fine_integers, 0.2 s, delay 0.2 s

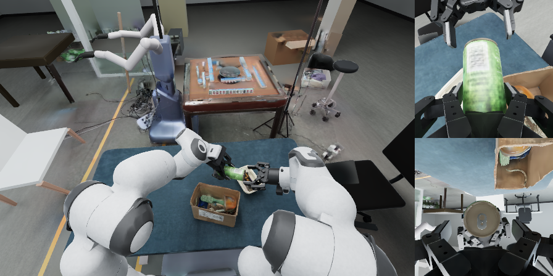R 409 -233 283, 37 85 -38, -92 40 0, 85. L 441 -158 262, -17 -67 -72, -89 43 -19, 55. Camera -89 -46 1090, 68 -1 -73, -5 -100 -3
40916,-23346,28256,-11217,17057,7522,8495,44131,-15825,26240,12576,-21739,7220,5523

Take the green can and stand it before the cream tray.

41780,-21447,27389,-11193,17058,7444,8455,44104,-15854,26230,12568,-21731,7226,1542
